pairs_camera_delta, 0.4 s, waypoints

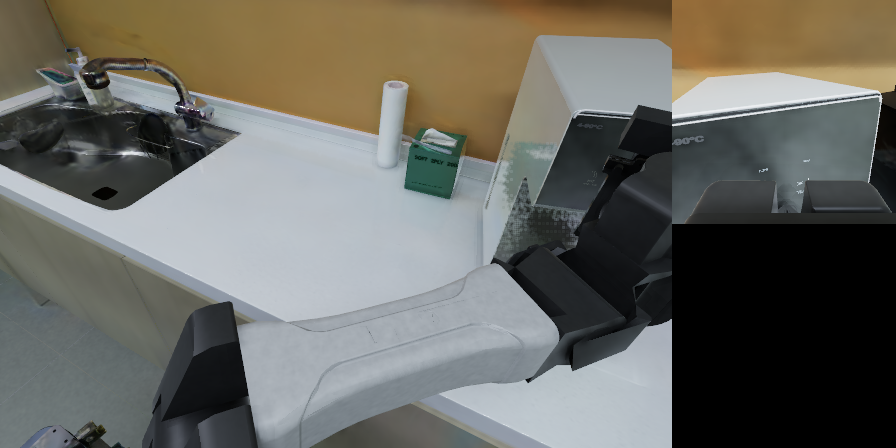R 319 -23 419, 56 -57 60, 83 38 -42, 0. Camera 544, 0 -76 -65

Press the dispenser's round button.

position x=-19 y=+32 z=+1 rotation rx=-0.4 ry=+2.1 rz=+2.2 grip=+40
